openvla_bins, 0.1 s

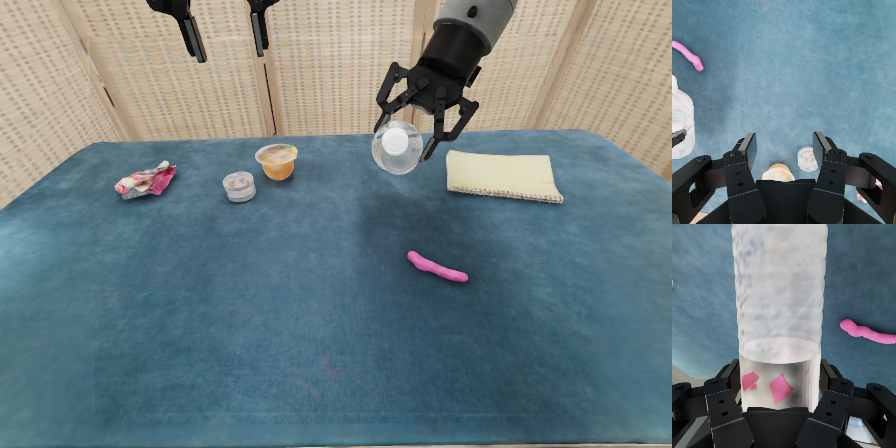R 99 -122 452, -47 85 24, 85 51 -14, 64. L -110 -186 306, 4 74 67, -98 17 -13, 51. Camera 375, -3 -74 -67

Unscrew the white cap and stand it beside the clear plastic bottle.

120 127 130 119 130 140 73 138 125 133 128 136 136 153
